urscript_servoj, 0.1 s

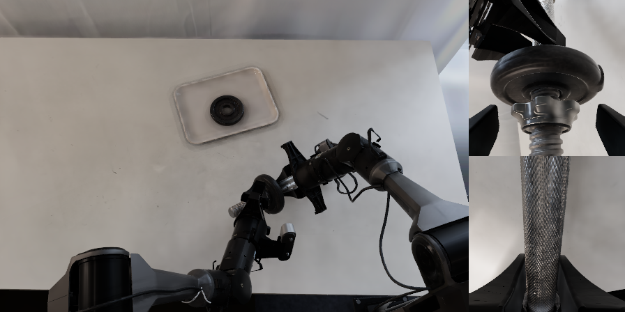R joints 11 100 -57 44 49 47, 280 -82 100, -1 53 -85, -85 -45 -27, 25. L joints -84 103 -42 96 54 -58, 236 -20 125, 86 -22 -46, -46 8 -88, 81. Camera -14 21 930, 41 1 -91, 1 -100 -1
servoj([0.1931, 1.7433, -0.9912, 0.7714, 0.8485, 0.8158]) # right
rq_move(192) # right
servoj([-1.4651, 1.8064, -0.7386, 1.6673, 0.9412, -1.0089]) # left
rq_move(48) # left

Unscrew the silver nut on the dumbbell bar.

rq_move(255) # right
servoj([-1.4603, 1.8039, -0.7321, 1.6877, 0.9453, -1.0000]) # left
rq_move(45) # left
